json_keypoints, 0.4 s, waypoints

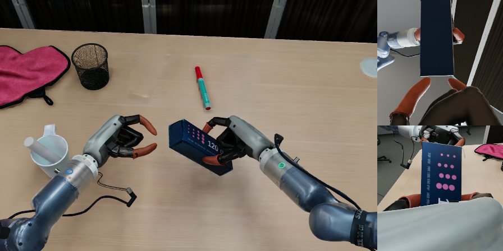R 410 -39 130, -13 95 -30, 99 11 -9, 52, tips -7 92 124, -17 135 144, -21 86 87, -36 86 75, -51 88 65. L 405 69 163, 12 -98 18, 99 11 -8, 23, tips 24 92 113, 46 115 136, 40 78 83, 51 81 67, 66 79 55. Camera -1 -2 861, 54 0 -84, 4 -100 2
{"right": {"points": [425.0, -153.0, 165.8, 373.8, -43.4, 133.2, 445.3, -35.6, 126.9], "thumb": [-7.4, 92.2, 124.3], "index": [-17.0, 134.8, 144.2], "middle": [-21.5, 85.9, 87.4], "ring": [-35.9, 86.4, 74.9], "little": [-51.0, 87.7, 64.9]}, "left": {"points": [390.8, 185.7, 141.5, 426.2, 70.8, 161.1, 383.9, 66.3, 164.5], "thumb": [24.4, 92.4, 113.2], "index": [45.8, 115.2, 135.5], "middle": [39.5, 78.2, 83.4], "ring": [50.9, 80.6, 66.7], "little": [65.5, 78.8, 54.7]}}

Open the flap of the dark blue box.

{"right": {"points": [425.0, -152.9, 165.8, 375.5, -43.1, 133.1, 443.4, -35.7, 127.1], "thumb": [-7.4, 92.1, 124.4], "index": [-17.0, 134.9, 144.2]}, "left": {"points": [386.0, 167.8, 142.3, 422.3, 53.0, 159.6, 383.1, 48.0, 163.5], "thumb": [24.8, 92.0, 113.9]}}
